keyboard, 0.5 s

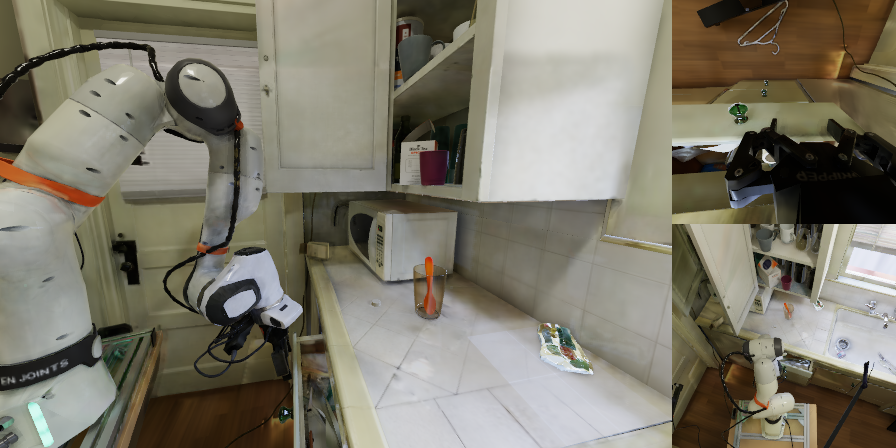R -132 491 587, 19 97 13, -18 -9 98, 87. Camera 384, 0 18 98, 100 1 0

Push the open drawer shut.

> d33 w8 i1 l3
